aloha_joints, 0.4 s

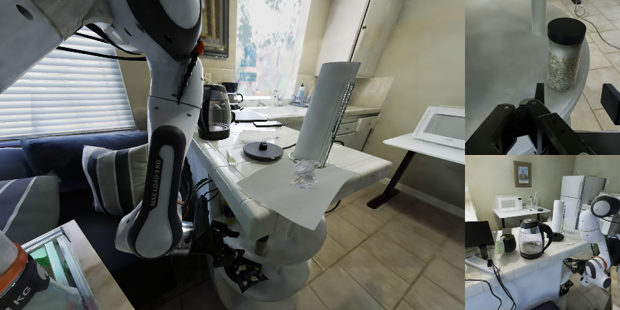R joints -2 49 0 -149 -143 101 11, 400 -159 -251, 67 -62 -41, -68 -74 0, 58. Camera 117 -315 227, 75 51 -43, 57 -82 3
[-0.029, 0.850, -0.002, -2.598, -2.501, 1.755, 0.195, 0.66]

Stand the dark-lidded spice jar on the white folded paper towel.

[-0.044, 0.854, -0.051, -2.527, -2.549, 1.822, 0.174, 0.66]
